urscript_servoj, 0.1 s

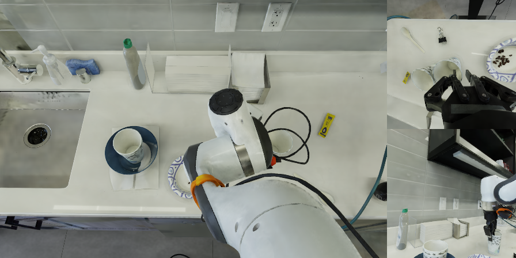R joints -3 -3 5 -137 -20 135 11, 493 -26 100, 3 -24 -97, -10 96 -25, 32. Camera 204 112 852, 45 1 -89, 2 -100 -1
servoj([-0.0463, -0.0484, 0.0814, -2.3966, -0.3507, 2.3581, 0.1912])
rq_move(159)

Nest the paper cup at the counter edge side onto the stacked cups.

rq_move(166)
